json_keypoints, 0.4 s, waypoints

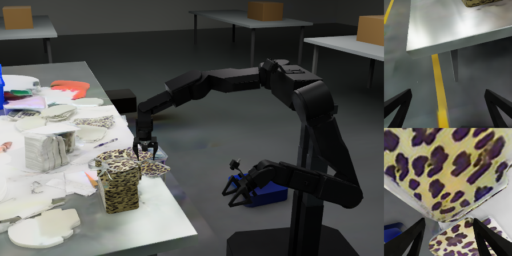R 699 -202 19, 0 0 -100, 100 -6 0, 65. L 427 266 52, 82 7 -56, 0 -99 -12, 99. Base. Camera 748 1567 803, -14 -93 -34, -99 14 0
{"right": {"points": [698.7, -201.8, 139.0, 656.4, -199.1, 19.1, 740.8, -204.1, 19.0]}, "left": {"points": [328.0, 257.8, 119.8, 426.8, 207.2, 44.7, 426.6, 325.5, 59.3]}, "base": [0.0, 0.0, 0.000]}

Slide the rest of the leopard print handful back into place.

{"right": {"points": [698.5, -203.2, 138.1, 655.7, -198.7, 18.3, 740.5, -204.5, 17.9]}, "left": {"points": [328.1, 257.7, 119.5, 426.8, 207.0, 44.4, 426.7, 325.4, 59.1]}, "base": [3.7, -9.9, 0.003]}
